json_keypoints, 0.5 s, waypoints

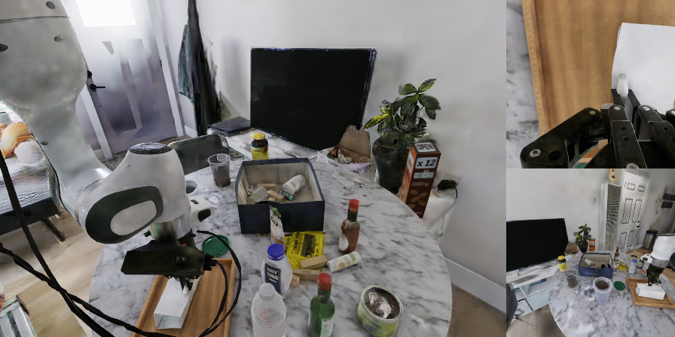R 338 -34 70, -2 0 -100, -59 81 1, 9. Camera 156 -426 575, 66 58 -48, 63 -77 -7
{"arm": {"points": [339.6, -33.3, 190.3, 346.1, -45.6, 70.2, 329.0, -22.3, 70.4]}}

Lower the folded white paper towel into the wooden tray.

{"arm": {"points": [366.8, -67.8, 150.2, 372.1, -76.1, 30.1, 359.8, -60.2, 30.2]}}
